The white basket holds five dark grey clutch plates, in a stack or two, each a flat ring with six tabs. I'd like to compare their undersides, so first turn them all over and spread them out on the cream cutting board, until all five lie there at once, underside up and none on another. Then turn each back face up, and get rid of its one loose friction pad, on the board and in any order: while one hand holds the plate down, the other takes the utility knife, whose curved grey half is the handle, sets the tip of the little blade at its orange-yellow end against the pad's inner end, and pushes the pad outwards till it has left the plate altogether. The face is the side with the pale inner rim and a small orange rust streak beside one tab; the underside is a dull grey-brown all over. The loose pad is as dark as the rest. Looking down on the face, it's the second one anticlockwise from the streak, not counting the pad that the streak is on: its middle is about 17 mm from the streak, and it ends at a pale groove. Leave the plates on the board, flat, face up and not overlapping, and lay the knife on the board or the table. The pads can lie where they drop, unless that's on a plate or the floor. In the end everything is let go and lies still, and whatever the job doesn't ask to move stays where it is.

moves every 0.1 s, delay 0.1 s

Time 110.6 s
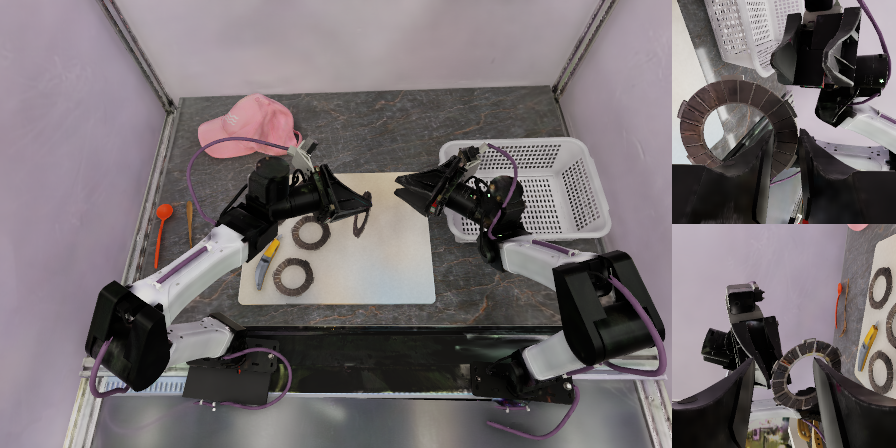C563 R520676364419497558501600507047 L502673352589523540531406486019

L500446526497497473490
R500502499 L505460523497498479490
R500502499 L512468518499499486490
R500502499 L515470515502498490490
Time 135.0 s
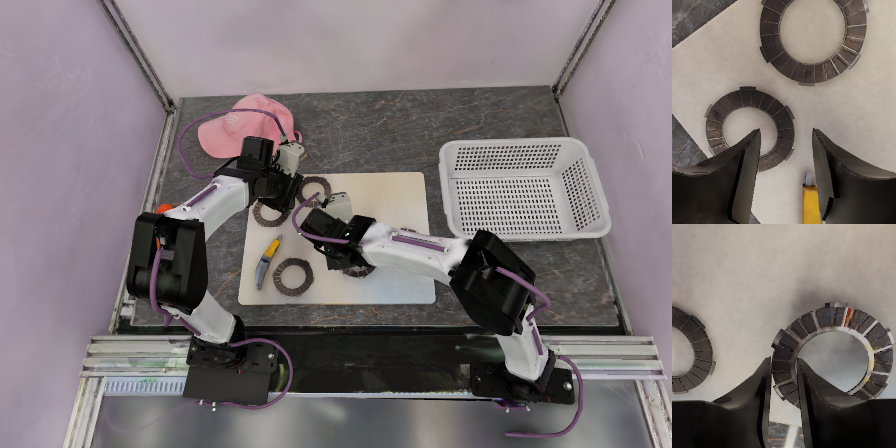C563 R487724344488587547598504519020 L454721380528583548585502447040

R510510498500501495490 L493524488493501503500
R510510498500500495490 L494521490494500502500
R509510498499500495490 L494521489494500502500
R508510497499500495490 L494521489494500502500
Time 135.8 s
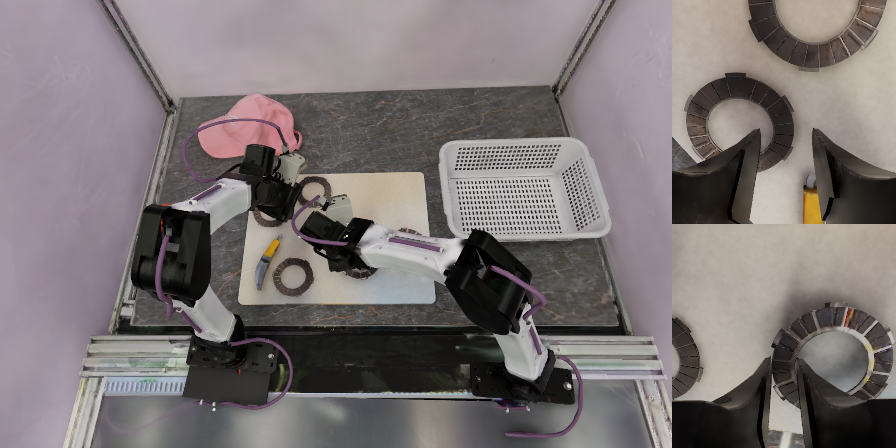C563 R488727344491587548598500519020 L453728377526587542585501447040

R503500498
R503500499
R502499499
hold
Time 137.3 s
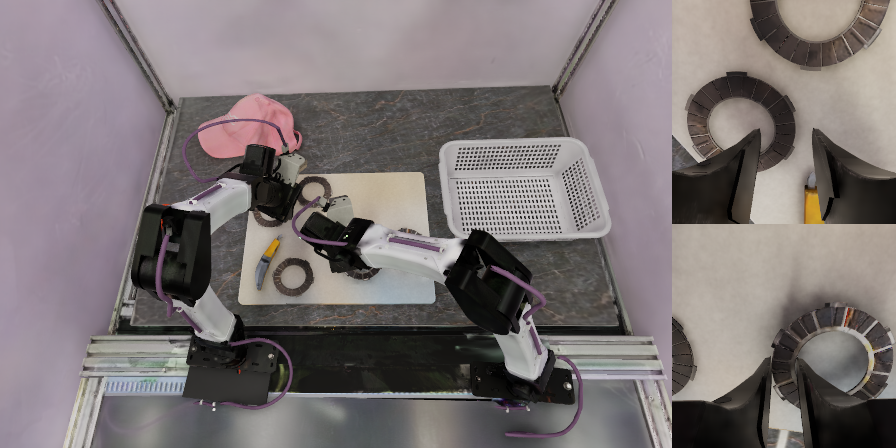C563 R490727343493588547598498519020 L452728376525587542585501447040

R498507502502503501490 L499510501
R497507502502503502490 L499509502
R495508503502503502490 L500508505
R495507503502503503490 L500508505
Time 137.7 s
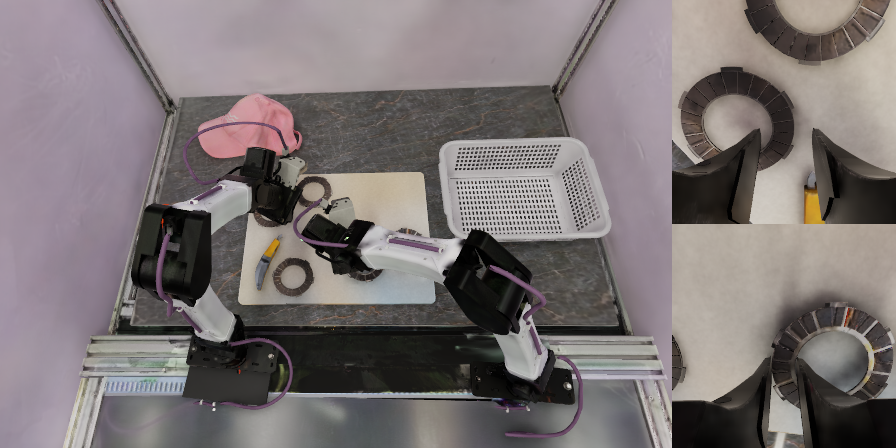C563 R491729343494588547598496519020 L452729375525588541584501446040

R494507503502502503490 L500507505
R494507502501502503490 L500506504
R494505502501502502490 L500505504
R494504503501502502490 L500504504
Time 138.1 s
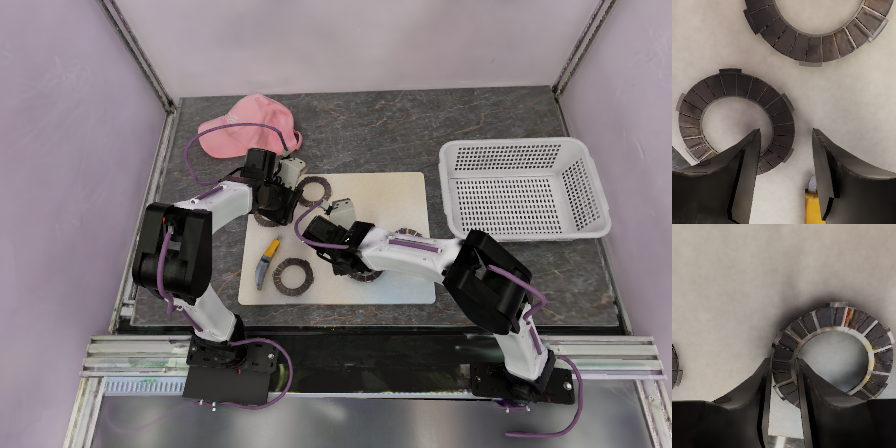C563 R491730343494588547598496518020 L452730375525588541584501446040

R494504502501502502490 L500504504
R494504502501502502490 L500504504
R494503502501502502490 L500504503
R495502502 L501502502
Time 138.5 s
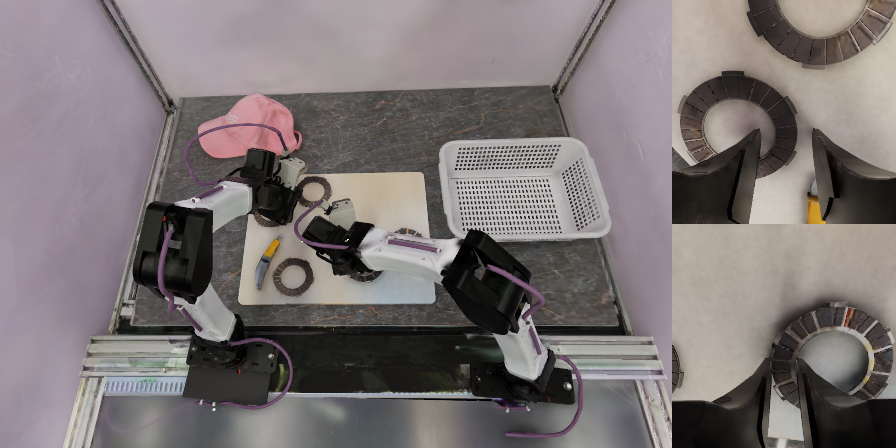C563 R491730343494588548598497518020 L452731376525587541584501447040

R496500502 L502500501
R497498502
R498498502
R498498501
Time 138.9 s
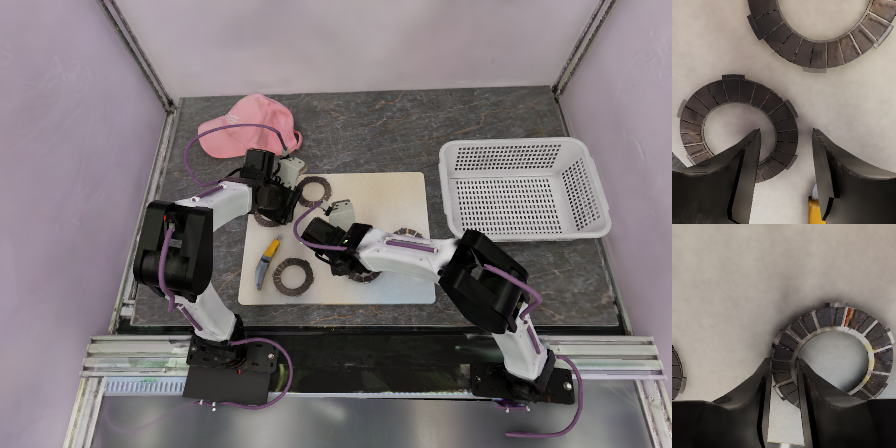C563 R490731343494588548599498516020 L452731377526587542584501446040

R499498501
R499498501
R499498501
R499498501
R499498501
R499498501
R499498501
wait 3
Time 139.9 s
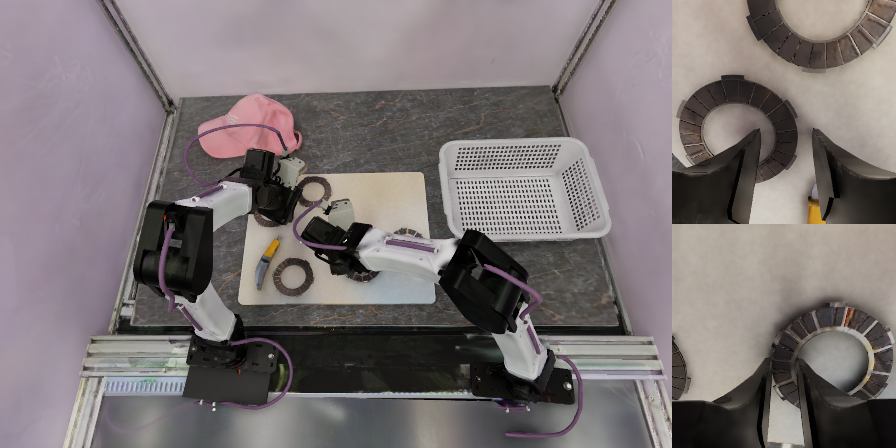C563 R489731343493587548599498516020 L452731377526587542584500446040

hold
R501500499500500500517 L500500500500500501460
R501500499500500500517 L500500500500500501460
R501500499500500500515 L500500500500500501475
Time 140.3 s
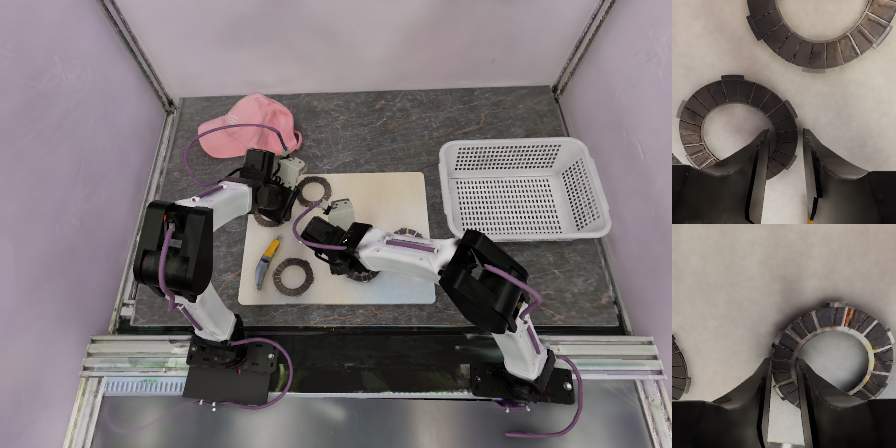C563 R489731343493587549599498516027 L452731377526587542584500446022

L500500500500500501482
L499500500500500501482
L499500500500500501482
hold
R501493499 L499492500
R501485499 L499485500
R501476499499501502500 L500474499500499499490
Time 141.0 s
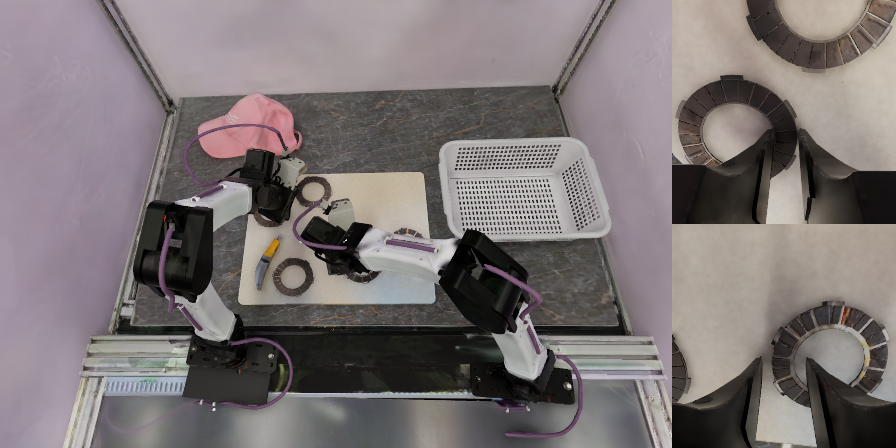C563 R490731343494587548599498516035 L452731376526587541584500446019

R501466500499502504500 L502464498500498497490
R498456502498504513500 L511449501502493489490
R495449504497506521500 L521437504505488482490
R490445506495509533513 L534428506507483470490
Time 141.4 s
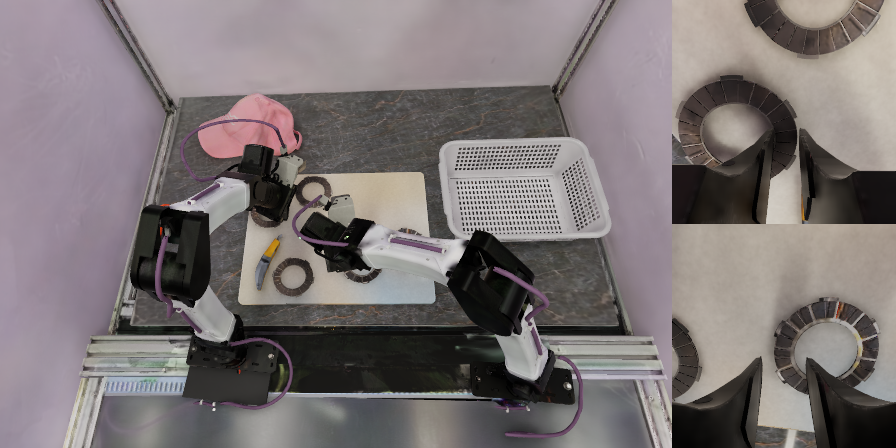C563 R488722344488586549599505515035 L453724375527587540586496450019

R490447509494511541513 L543424506507479461490
R494451510493510548509 L549421503505478453490
R493450511493508553500 L554419501505479447490
R499447511495506553500 L553420497503483446490
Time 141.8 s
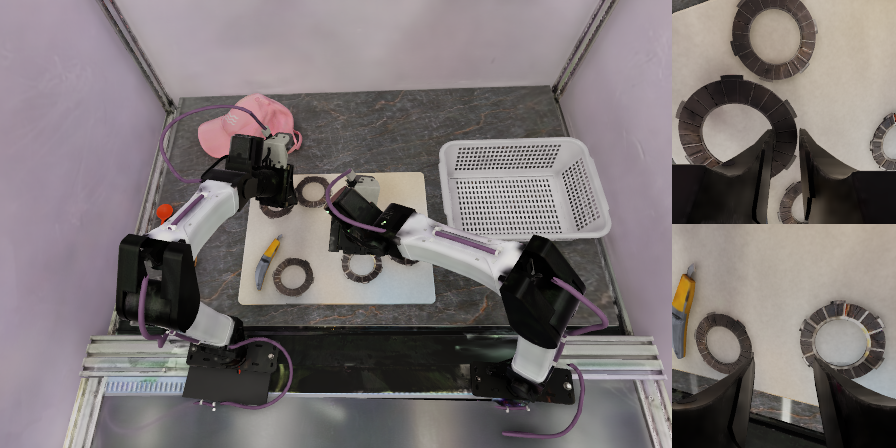C563 R490709347467581549593537503047 L461708376542575551590473466019

R502441512498504553500 L550423492502488447490
R508437509502501552500 L547421490500493448490
R513435508505498551500 L545419489500496449490
R519434505508495549500 L543416485499501449490
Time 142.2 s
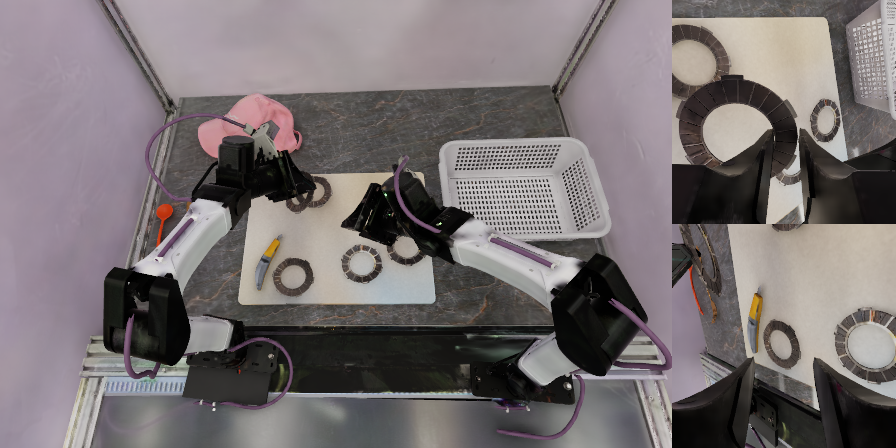C563 R497697352441561553568573492047 L474691373562551559573435480019

R523432503511492548500 L542415482499504450490
R527435500515490544500 L539416480497508452490
R530438496517489540500 L536418479497510455490
R533449499517491534500 L533426482497510460490
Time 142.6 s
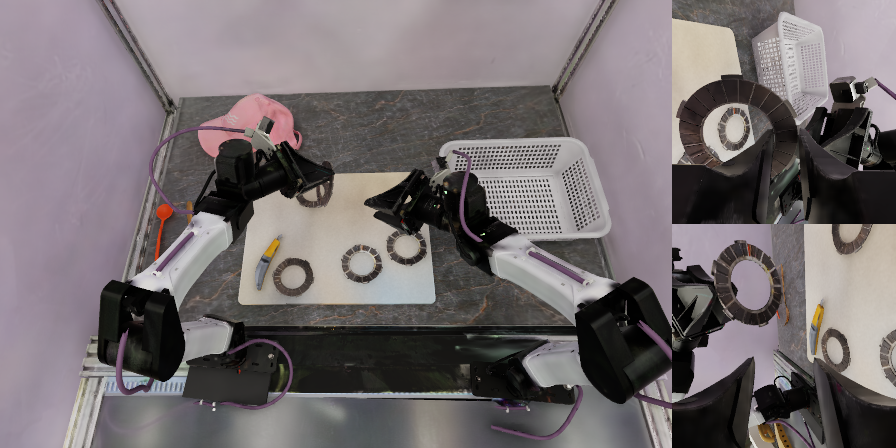C563 R508684357424529559533594496047 L485674370578525558539409487019

R536458502516493528500 L532437484497510465490
R530472505513495521500 L534454486496510473490
R522487506509495515500 L535469489495509480490
R510500506504496509500 L533480491497507487490
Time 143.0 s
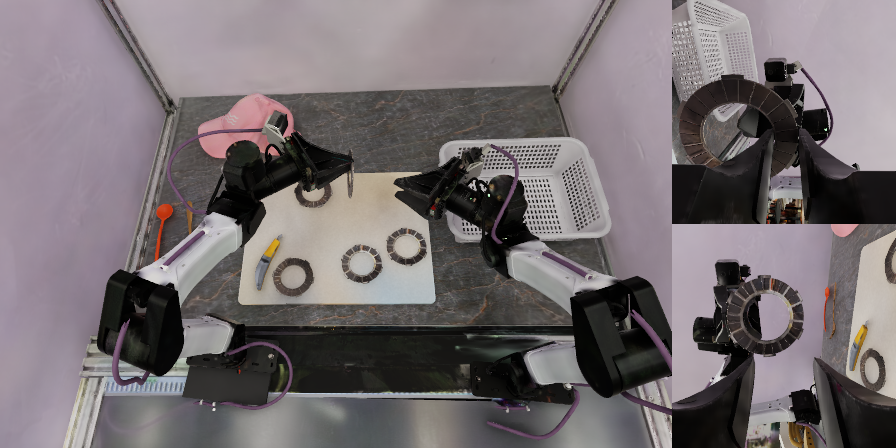C563 R521674363422501563507600507047 L498662366588504548508401493019

R505506507502498505500 L530482495500504491490
R495505500501496503500 L525479495503503493490
R488502495502494502500 L523475494505504493490
R489499494502494502500 L515471497507502493490
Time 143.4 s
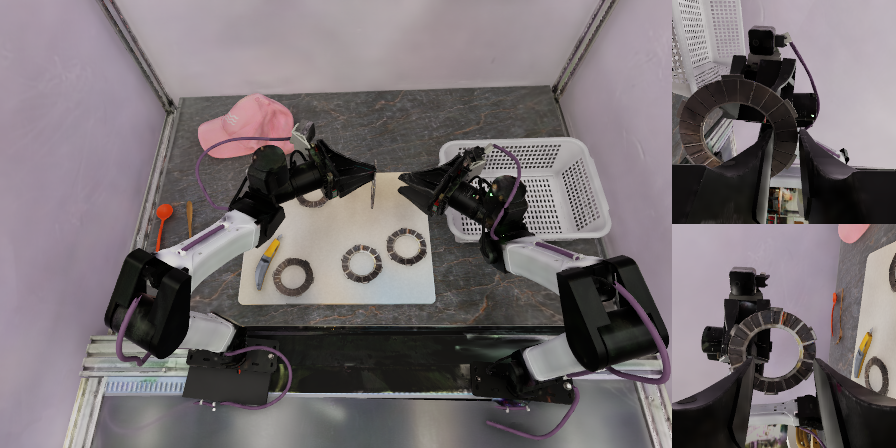C563 R522677365422499562503600505047 L507665362591506542506400500019

R492497494503495501500 L507470500508501493490
R496495496503496501500 L501472503508499494490
R498495496504496501500 L500472503508499494490
R497495496504496501500 L500473504508499494490
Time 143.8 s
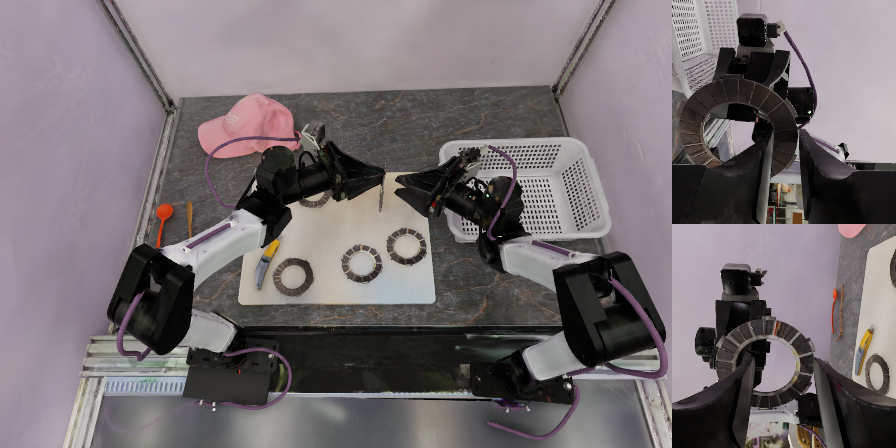C563 R520677365421499561503600505047 L510664361592505539505400500019

R497495496504496501500 L499473504508499494490
R498496497503497501500 L499476503507499495490
R498497497502497501500 L499484502505499496490
R499497498 L498492501
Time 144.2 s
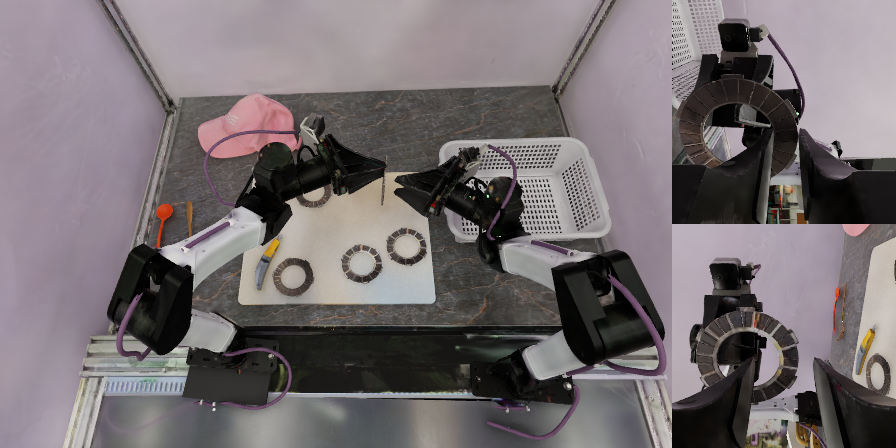C563 R520677364420497560502600507047 L510659361592499539501400494019

L498497501
L499500500
hold
L499502500
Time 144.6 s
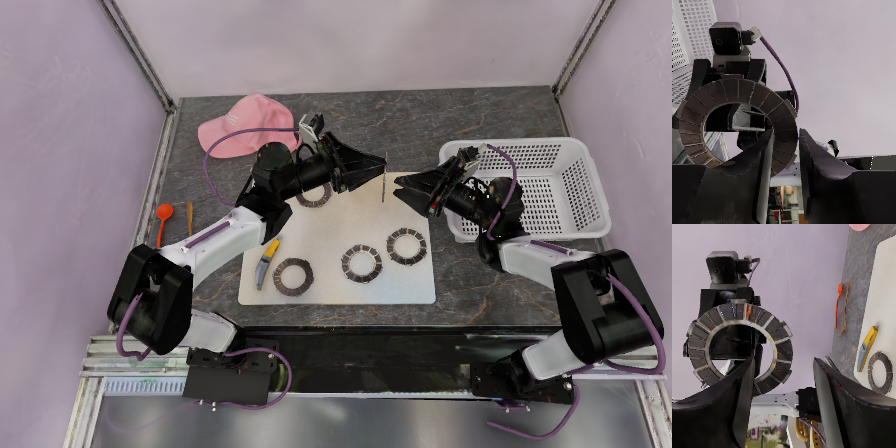C563 R519676363419496558501600508047 L510657362592497540500400493019

L499502500
L499502500
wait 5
R496500502
R492500503
R488500503499502499500
R484501502
R485502502
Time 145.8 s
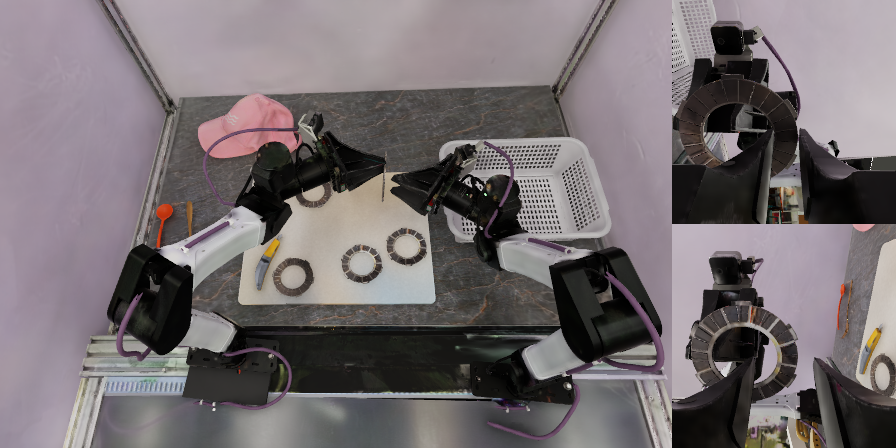C563 R516675364418495557501600509047 L510657362592497540500400493019

R488503503
R493506504
R496507503
R498506502
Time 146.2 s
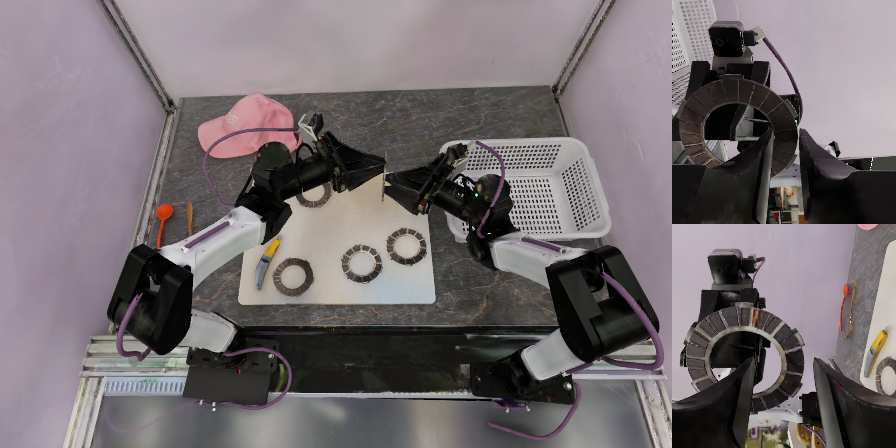C563 R514674364419495558501600509047 L510657362592497540500400493019

R499505501
R499504501
R499504500
R499502500
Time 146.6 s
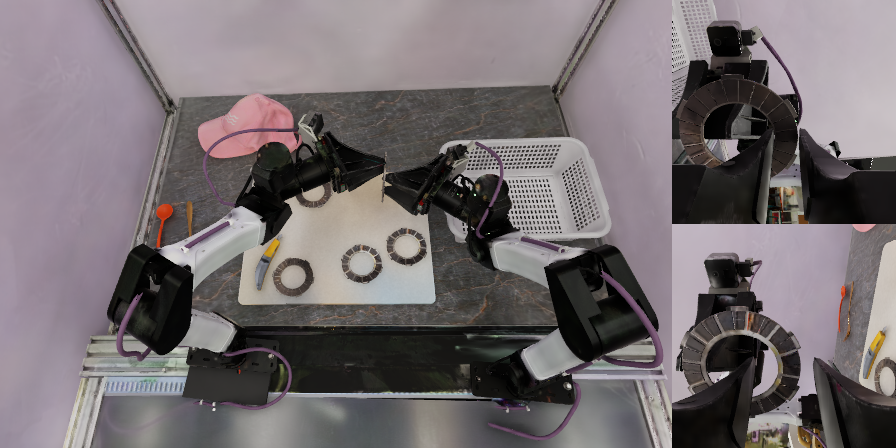C563 R513675365419497559501600507047 L510658362592497540500400493019

hold
hold
hold
hold
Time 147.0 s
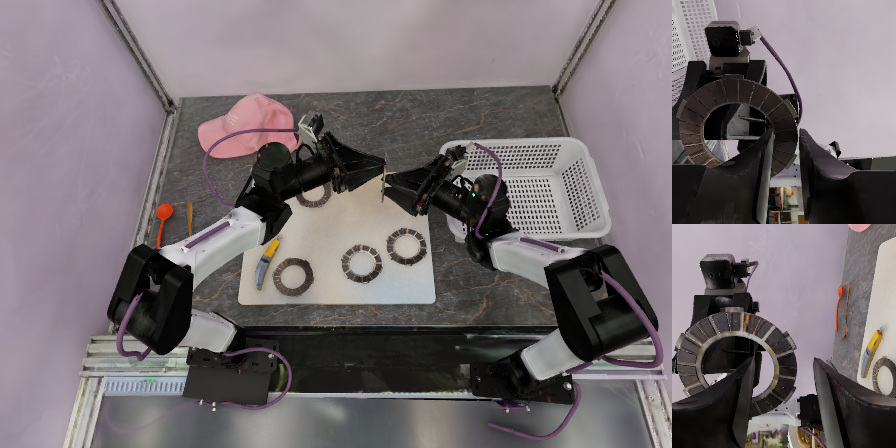C563 R513676365419498559502600507047 L510658362592497540500400493019

hold
R500498500501500501460
R500498500501500501460
R500499499501500501465
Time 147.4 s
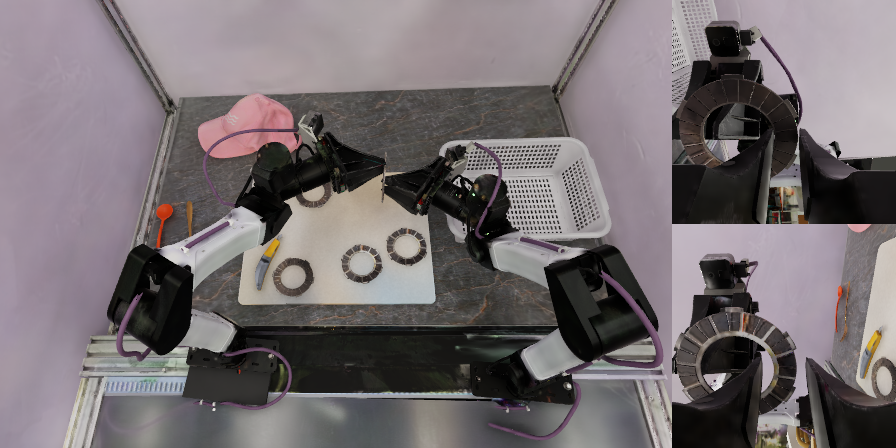C563 R513676365419498559503600507027 L510658362592497540500400493019

R500498499501500501481
R500498499501500501481
R500498499501500501481
R500498499 L500500500499500501522
R500498500 L500500500499500501522
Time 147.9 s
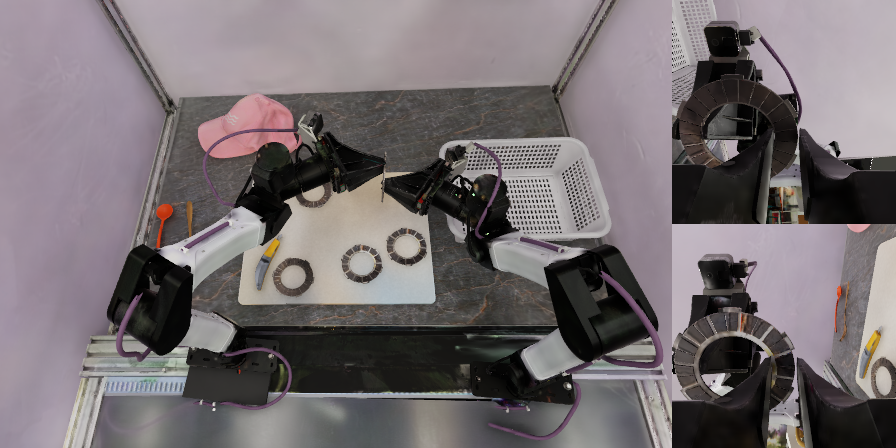C563 R513676365419498559503600507020 L510657362592497540500400493019

L500501500499500501520
hold
hold
R500503500
